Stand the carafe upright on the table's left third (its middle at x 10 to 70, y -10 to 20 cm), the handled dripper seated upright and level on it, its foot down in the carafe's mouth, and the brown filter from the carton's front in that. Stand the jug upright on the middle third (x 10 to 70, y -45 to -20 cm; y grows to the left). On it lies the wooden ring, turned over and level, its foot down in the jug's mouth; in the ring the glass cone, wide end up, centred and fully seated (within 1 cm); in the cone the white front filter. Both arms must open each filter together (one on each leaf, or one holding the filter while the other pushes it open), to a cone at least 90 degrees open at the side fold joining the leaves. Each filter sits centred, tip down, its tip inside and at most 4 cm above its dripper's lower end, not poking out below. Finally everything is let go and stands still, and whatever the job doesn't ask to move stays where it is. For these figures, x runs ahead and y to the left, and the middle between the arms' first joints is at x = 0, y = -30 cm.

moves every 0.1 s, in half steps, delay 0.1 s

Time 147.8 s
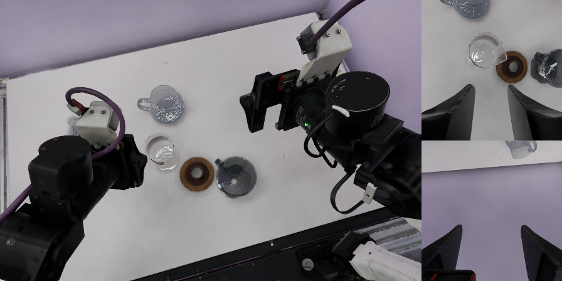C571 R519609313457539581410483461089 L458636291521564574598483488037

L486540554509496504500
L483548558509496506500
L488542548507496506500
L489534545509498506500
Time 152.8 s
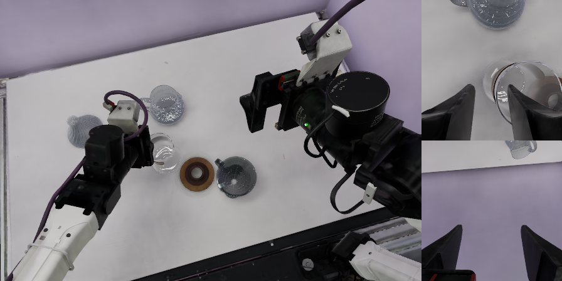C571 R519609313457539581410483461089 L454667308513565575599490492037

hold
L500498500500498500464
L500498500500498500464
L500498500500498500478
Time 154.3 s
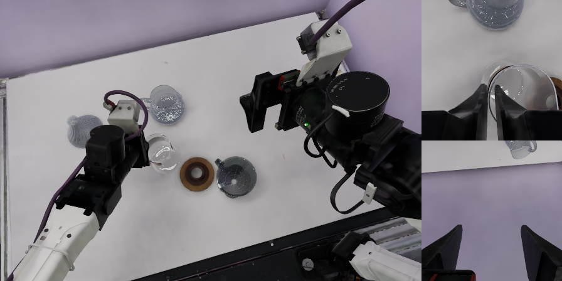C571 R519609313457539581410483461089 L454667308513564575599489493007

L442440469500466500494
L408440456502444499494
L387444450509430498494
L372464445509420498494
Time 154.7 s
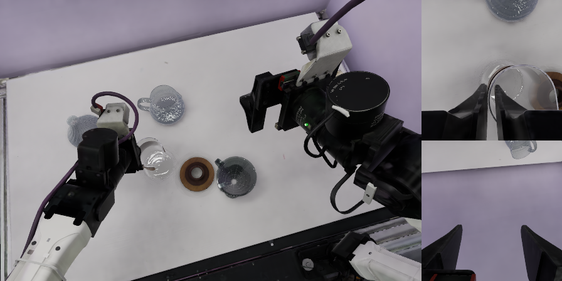C571 R519609313457539581410483461089 L448662303502567575599490507007

L368488435502418499494
L368496433500416498494
L368494433502416499494
L369490431504416501494
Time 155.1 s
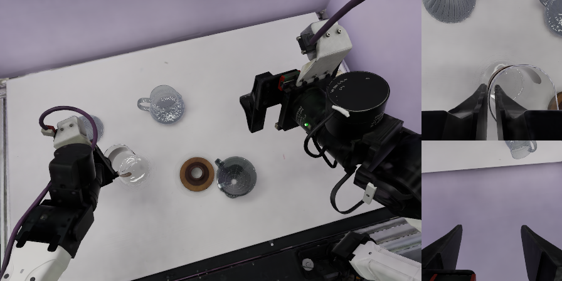C571 R519609313457539581410483461089 L429661294474567570590490543007

L369488430506416501494
L370488428504416501494
L371490424503416503494
L374492420503416503494
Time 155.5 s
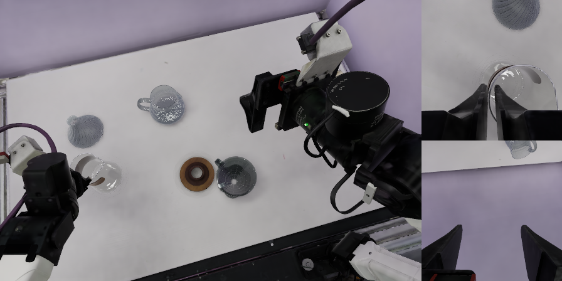C571 R519609313457539581410483461089 L411661285450567555566489574007

L376488421503416505494
L377484423505416505494
L375480425505416505494
L377480432504418507494
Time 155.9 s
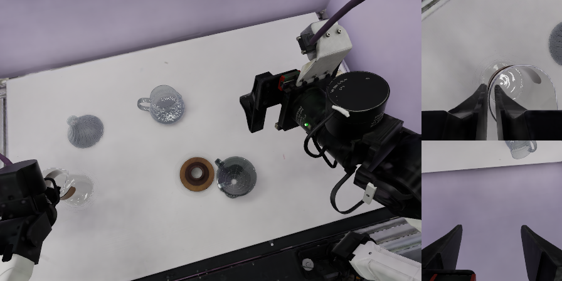C571 R519609313457539581410483461089 L393662273433568530532490594007

L379482434504420507494
L411498451502440509494
L442512467502460509494
L471512484502478509494
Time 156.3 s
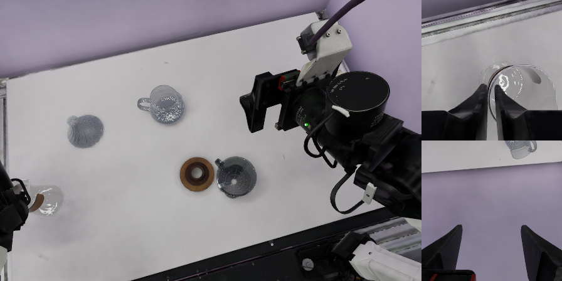C571 R519609313457539581410483461089 L377664264427568505497490599007

L484510492502488509494
L485510492500490508494
L485508492498492508494
L485502492498492508494
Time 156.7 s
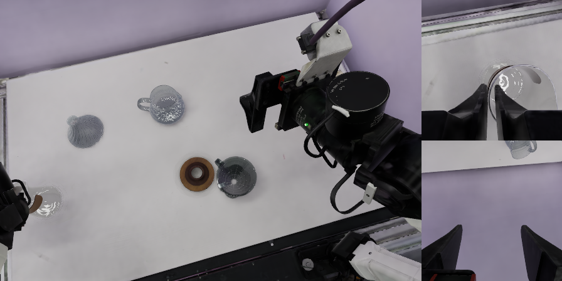C571 R519609313457539581410483461089 L376666263427568503493488599007

L485498492498492508494
L486498490498494508494
L486498490496494507494
L488498491496494509494
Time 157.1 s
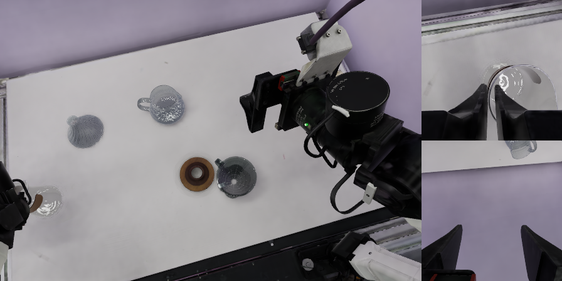C571 R519609313457539581410483461089 L375667263426568503492488599007

L490496491496494507494
L491496494499496506494
L495498495
hold
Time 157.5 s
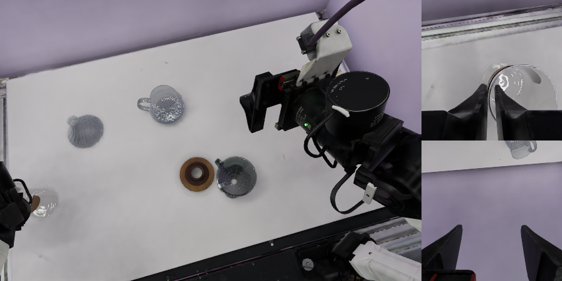C571 R519609313457539581410483461089 L374666262424565500491489599007

hold
hold
hold
L500498500500500500524
L500498500500500500524
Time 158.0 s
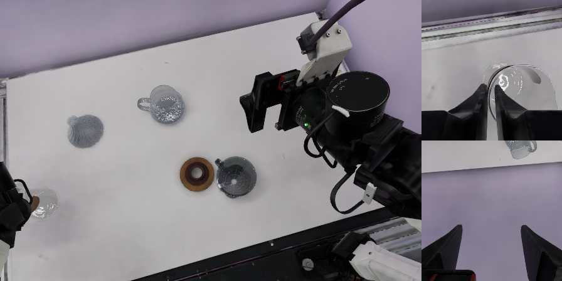C571 R519609313457539581410483461089 L374666262424565500490489599008

L500500500500500500521
hold
L504502499
L505502497
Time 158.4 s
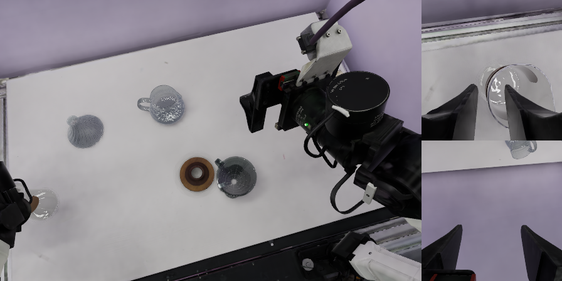C571 R519609313457539581410483461089 L373666262423564500490488599030

L505502497
L503502497
L503502497
L503502497
L502502499
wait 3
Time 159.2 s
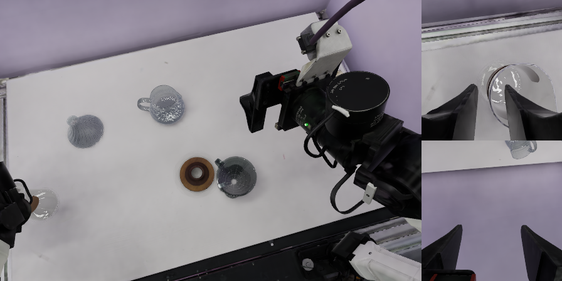C571 R519609313457539581410483461089 L374666262423564499490489599030

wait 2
L502486500500502498506
L502472499500502498506
L501448496500502498505
L500424500
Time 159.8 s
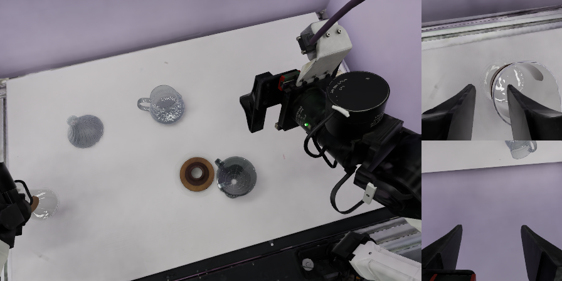C571 R519609313457539581410483461089 L374666261424565498490491599035

L525424506506512500500
L555442510503522495500
L603476516501540490500
L637498531500556485500
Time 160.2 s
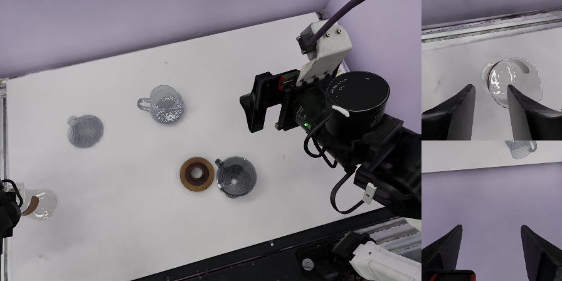C571 R519609313457539581410483461089 L378656262424565504494487599036

L656516538500564484500
L659532530499564481500
L658538530497564481500
L659536532499564481500
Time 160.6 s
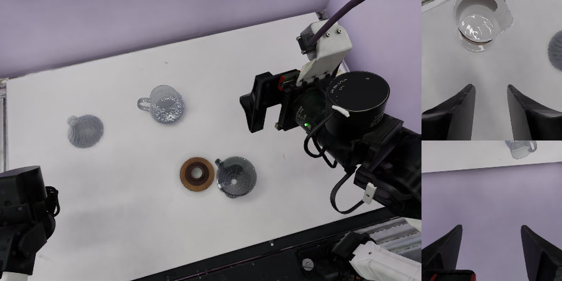C571 R519609313457539581410483461089 L401656268434570529525484596036

L660532535501564482500
L661528539503564482500
L662526543505562481500
L664524546507564481500
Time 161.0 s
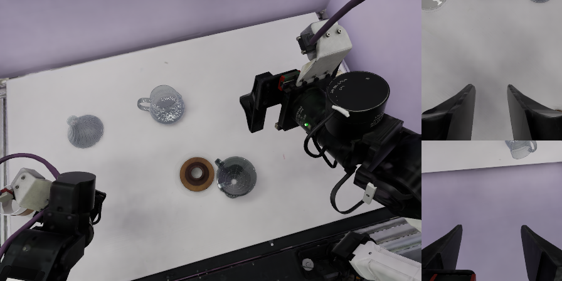C571 R519609313457539581410483461089 L426660272453575547553481583036

L666530546504564483500
L668532545504566483500
L670528545507566481500
L673522548507568479500
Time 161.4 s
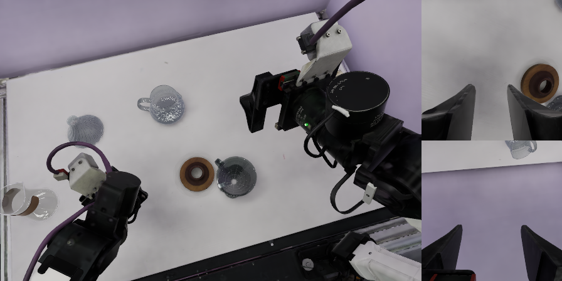C571 R519609313457539581410483461089 L450664277477577559574475562036

L677516549509568480500
L683510553512570478500
L676496553514566477500
L668484555519562476500
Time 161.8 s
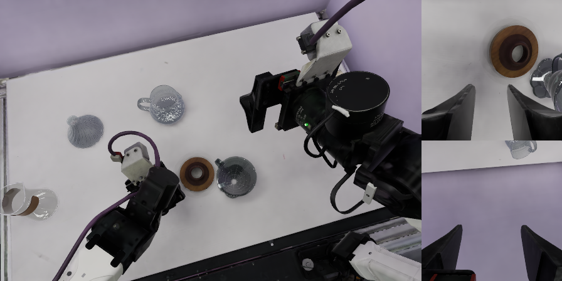C571 R519609313457539581410483461089 L473671281501580560588470538036

L639478548518552478500
L616476540517544482500
L579476530514530485500
L554474524513520489500
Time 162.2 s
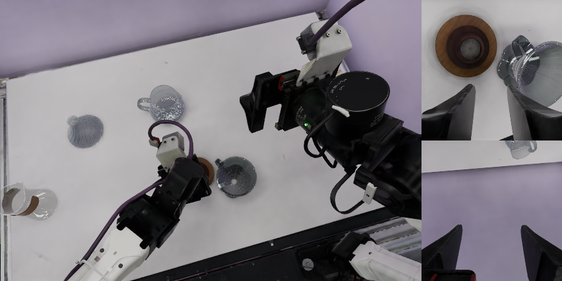C571 R519609313457539581410483461089 L490673285520577560591463518036

L538476520511514490500
L530476518510512492500
L530478518510510494500
L529478518510508494500
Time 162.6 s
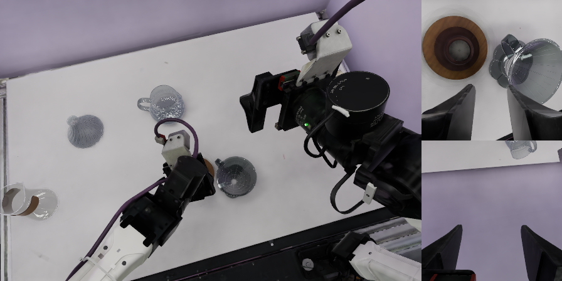C571 R519609313457539581410483461089 L492672286524576560591461514036

L525480517510506494500
L516490508505506495500
L507496504
hold
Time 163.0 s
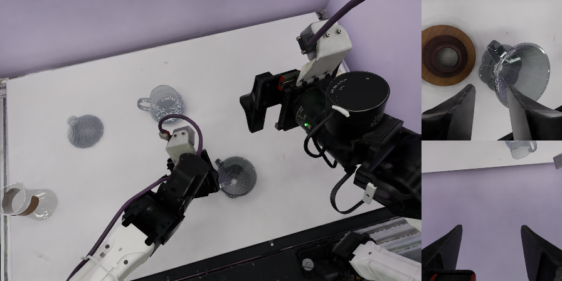C571 R519609313457539581410483461089 L495669288528573562590458509036

hold
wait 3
L509514498
L516526496500496502500
L520534495
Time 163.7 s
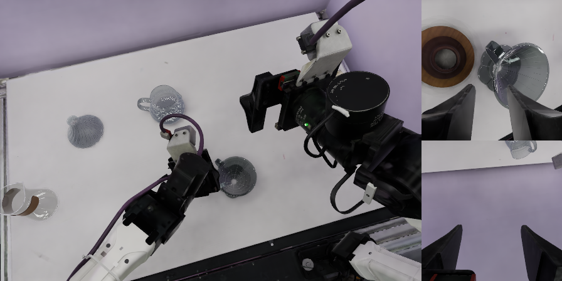C571 R519609313457539581410483461089 L496670288529573562590458508036

L520536495
L511532499500494500500
L504530501500492500500
L499526498500492500500
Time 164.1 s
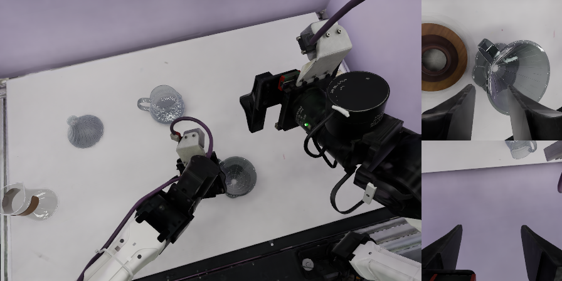C571 R519609313457539581410483461089 L500673288530573562591458506036

L498528493498494501500
L498532493498494501500
L496538491495494503500
L497544489495494503500
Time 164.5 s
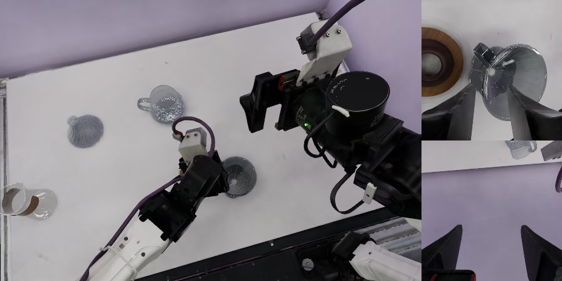C571 R519609313457539581410483461089 L502674289530572563590457506036

L493538488495494503500
L491532487495492503500
L489528487495492503500
L487526486495494503500
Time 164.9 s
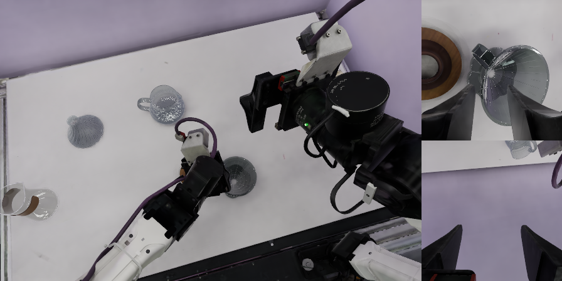C571 R519609313457539581410483461089 L503676290530571563590457506036

L487528486495494505500
L487528486495494505500
L487524486495494505500
L492518492497496503500
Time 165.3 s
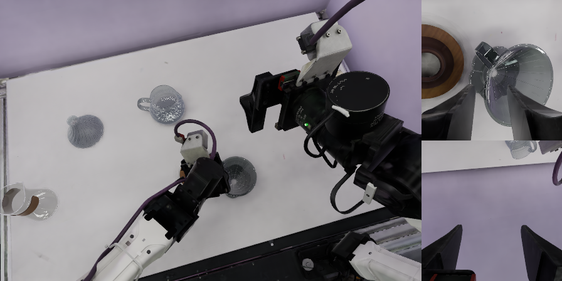C571 R519609313457539581410483461089 L502677289529572563590457508036

L495508497
hold
hold
hold
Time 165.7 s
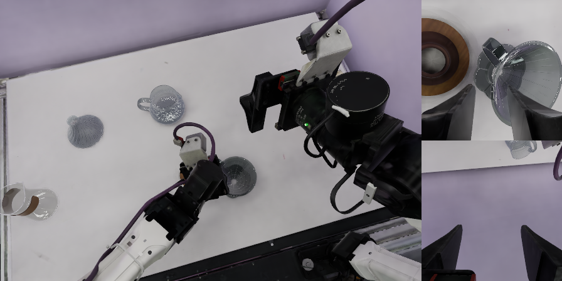C571 R519609313457539581410483461089 L501679288527573562591459510036

L500500500500500500465
L500498500500500500465
L500500498500502500478
hold
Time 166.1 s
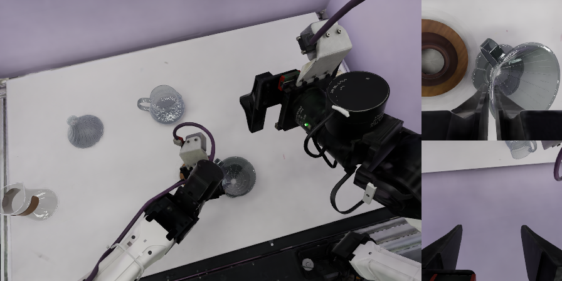C571 R519609313457539581410483461089 L501679288527573563590458510005

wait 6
L497484497
L497466497
L461446490498486500496
L428426484498474500496
L386416479500454498496
L354414481505436495496
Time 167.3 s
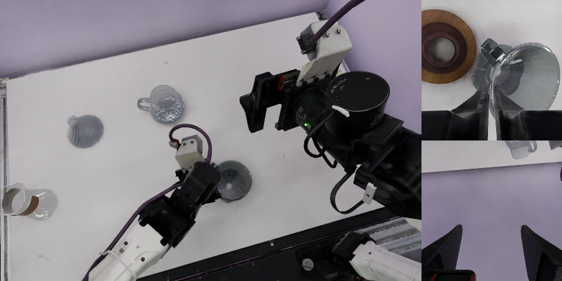C571 R519609313457539581410483461089 L496676285524575561591461513005

L332428480505426495496
L326442476503422495496
L327448474503420497496
L329448473503420497496
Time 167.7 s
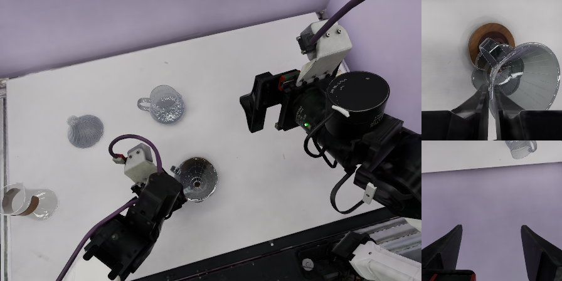C571 R519609313457539581410483461089 L473666280504574567583460540005

L328448471503420497496
L326450468502422499496
L326452464502422499496
L328454460502424500496
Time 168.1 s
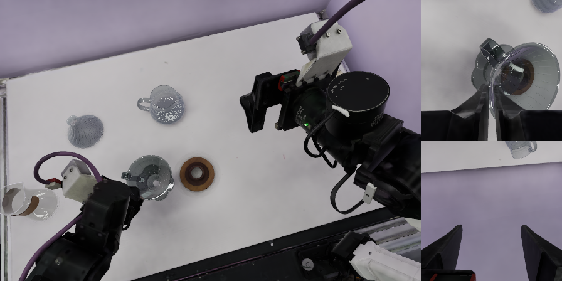C571 R519609313457539581410483461089 L447659276480574564562459566005

L331450459502424500496
L334444462504426499496
L336432464508426500497
L339422469512428503497
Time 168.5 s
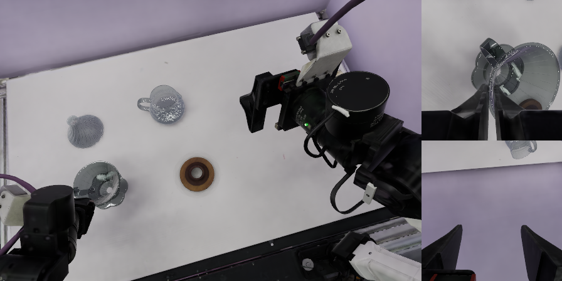C571 R519609313457539581410483461089 L421656269458577549534463586005

L341418470514430503497
L341420470511430505497
L339426469509430504497
L341432470507432506497
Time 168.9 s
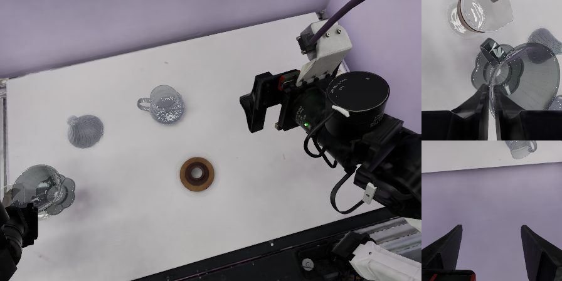C571 R519609313457539581410483461089 L396648263443576532501461592005

L382456478509448506497
L423476487509464506497
L462490494508480508497
L478492505511486507497
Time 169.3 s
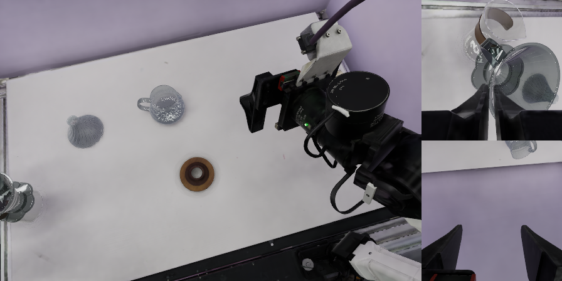C571 R519609313457539581410483461089 L380646259438576517479463590005

L480492507510488509497
L480488505508488508497
L480482505510490509497
L478480505510490509497
